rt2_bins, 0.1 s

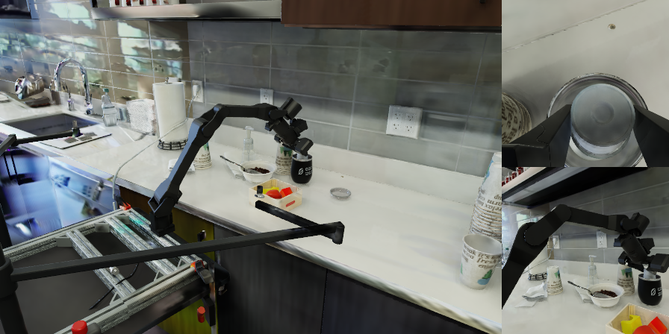R 562 -138 134, 65 -15 -74, -24 -97 -1, 38. Camera -508 -985 616, 63 68 -38, 73 -68 0

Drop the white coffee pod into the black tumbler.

0 128 128 128 128 128 128 89
